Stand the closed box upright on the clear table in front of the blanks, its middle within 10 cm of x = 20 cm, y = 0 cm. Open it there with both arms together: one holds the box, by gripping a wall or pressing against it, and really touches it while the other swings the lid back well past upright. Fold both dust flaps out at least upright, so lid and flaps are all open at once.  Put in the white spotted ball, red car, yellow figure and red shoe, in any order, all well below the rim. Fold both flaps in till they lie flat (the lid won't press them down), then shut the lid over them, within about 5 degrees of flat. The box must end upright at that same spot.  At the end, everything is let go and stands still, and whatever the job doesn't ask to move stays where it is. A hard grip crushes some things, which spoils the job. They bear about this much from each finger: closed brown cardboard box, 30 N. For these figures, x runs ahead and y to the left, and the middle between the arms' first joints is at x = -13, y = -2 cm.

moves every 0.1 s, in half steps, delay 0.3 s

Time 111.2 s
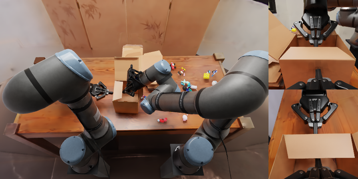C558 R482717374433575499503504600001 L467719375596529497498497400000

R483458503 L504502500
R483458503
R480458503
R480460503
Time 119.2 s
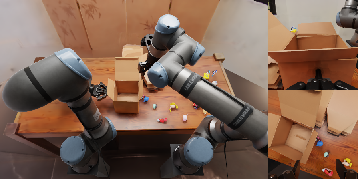C558 R518672375487599508593509534070 L469720374596527497498496400000

R506494501
R504496500
hold
hold
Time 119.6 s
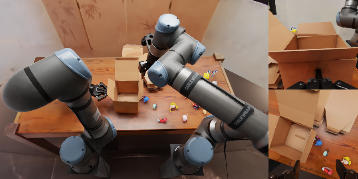C558 R519671375489599508594508532070 L469720374596527497498496400000

R506494501498506499500
R509490500496510495500
R513488500494514495500
R513486500495516493500
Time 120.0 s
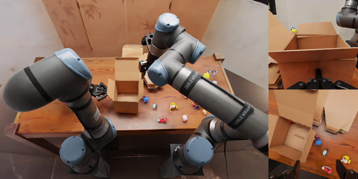C558 R520671375489599507595508531070 L469720374596527497498496400000

R513486500495516493500
R513486500495514493500
R512488499496512495500
R511490501496512495500
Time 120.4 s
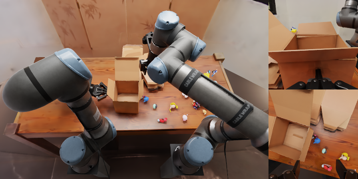C558 R521670375492599506596506526070 L469720374596527497498496400000

R509490500496510495500
R509490500496510495500
R509492500496510495500
R507492499497508496500
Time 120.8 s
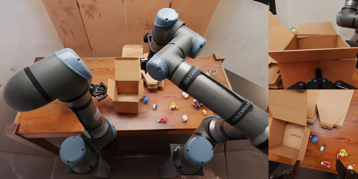C558 R522668375494600504598505521070 L469720374596527497498496400000

R507494499497508496500
R506494501497508496500
R506494501497506496500
R506494501497506496500
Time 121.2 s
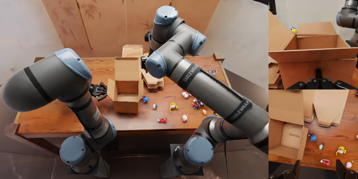C558 R523667375496600503599503517070 L469720374596527497498496400000

R506494501497506496500
R505494498497506496500
R505494498497508496500
R505494498497508496500
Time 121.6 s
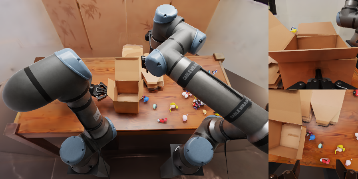C558 R524666375498600502599502514070 L469720374596527497498496400000

R506494501497508496500
R506494501498506499500
R504496500
hold
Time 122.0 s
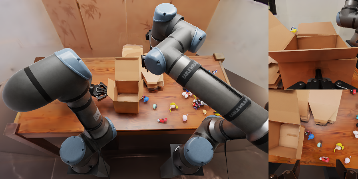C558 R525666375500600501599500511070 L469720374596527497498496400000

hold
hold
hold
R500504513
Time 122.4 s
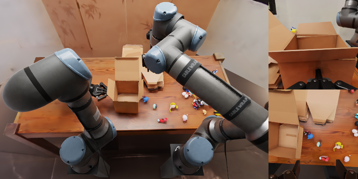C558 R525665375500600500600500509070 L469720374596527497498496400000

R499522551
R505550610
R519588675
R547632739
R546614701
R583650730
R570616670
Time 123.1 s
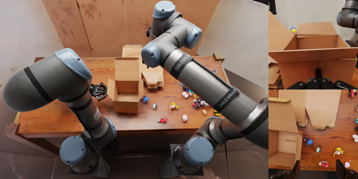C558 R526670386500600500600500508070 L469720374596527497498496400000

R611656700
R592622650
R636664674
R609628630
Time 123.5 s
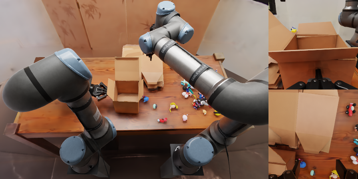C558 R534686412500600500600500508070 L469720374596527497498496400000

R649664643
R617626605
R646650610
R651652599
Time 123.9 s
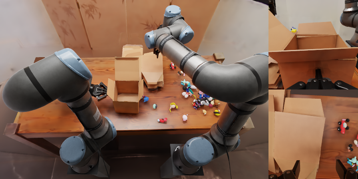C558 R547703432500600500600500508070 L469720374596527497498496400000

R635636582
R600600555
R562564532
R534536517
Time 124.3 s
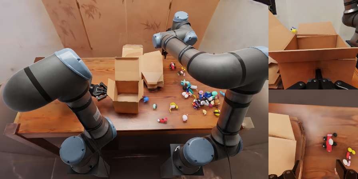C558 R564720445500600500600500508070 L469720374596527497498496400000

R516518508
R507510504
R504504502
hold
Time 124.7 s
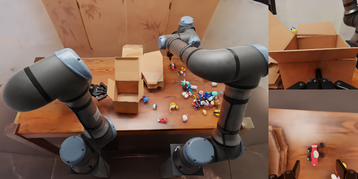C558 R573729450500600500600500508070 L469720374596527497498496400000

hold
hold
R496498498
R496498498
